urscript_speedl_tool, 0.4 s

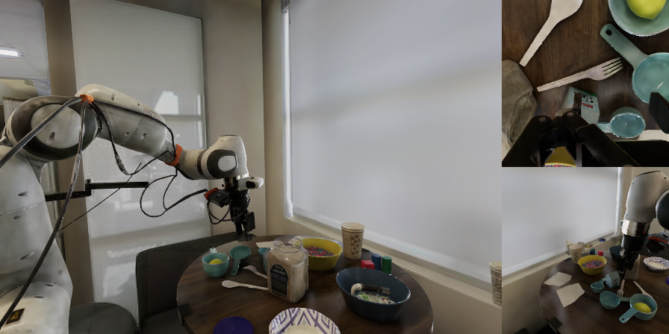R -29 294 823, 12 99 6, -48 0 88, 68. Camera 425, 0 7 100, 100 2 0

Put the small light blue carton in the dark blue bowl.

speedl(in_tool([-0.125, -0.044, 0.049, 0.09, -0.12, 0.58]), a=5)
rq_move(36)
